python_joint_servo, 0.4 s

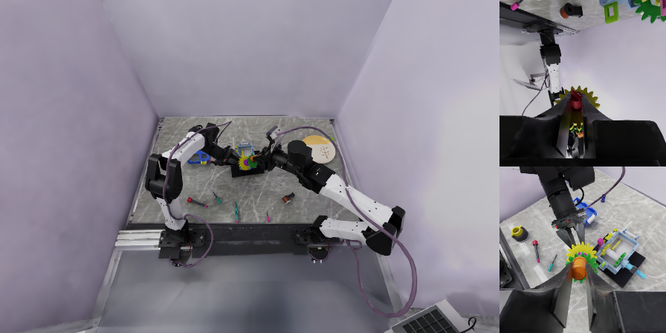R joints 46 61 58 -10 -6 5, 242 -27 307, 60 76 -24, 77 -63 -10, 18. L joints -20 105 84 -63 54 -87, 280 39 200, -22 -78 -58, 92 -36 14, 13. Camera -196 22 937, 53 -3 -85, -2 -100 2
right.servo_j([0.796, 1.072, 1.006, -0.181, -0.103, 0.081])
right.gripper.move(0.018)
left.servo_j([-0.344, 1.838, 1.468, -1.099, 0.946, -1.520])
left.gripper.move(0.013)

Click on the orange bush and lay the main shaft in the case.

right.servo_j([0.793, 1.044, 1.026, -0.235, -0.098, 0.083])
right.gripper.move(0.000)
left.servo_j([-0.343, 1.829, 1.456, -1.084, 0.933, -1.539])
left.gripper.move(0.000)
